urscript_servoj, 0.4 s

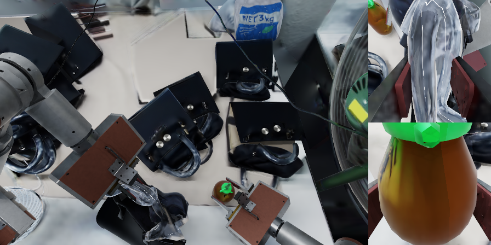R joints 90 -74 -95 -108 58 59 -46, 396 -165 87, 57 68 -46, 76 -65 0, 61. L joints -136 -99 135 -100 -71 114 30, 363 36 266, -37 -42 -83, -86 49 14, 27. Camera 292 -86 730, 45 6 -89, 3 -100 -5
servoj([1.5652, -1.2948, -1.6499, -1.8927, 1.0178, 1.0243, -0.8108]) # right
rq_move(70) # right
servoj([-2.3753, -1.7283, 2.3616, -1.7477, -1.2345, 1.9857, 0.5273]) # left
rq_move(174) # left

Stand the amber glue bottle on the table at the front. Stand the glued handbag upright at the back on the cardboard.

servoj([1.2523, -1.2032, -1.4579, -2.0034, 1.0806, 0.8191, -0.8023]) # right
rq_move(192) # right
servoj([-2.4744, -1.5874, 2.2048, -1.7135, -1.2378, 1.9615, 0.4159]) # left
rq_move(255) # left
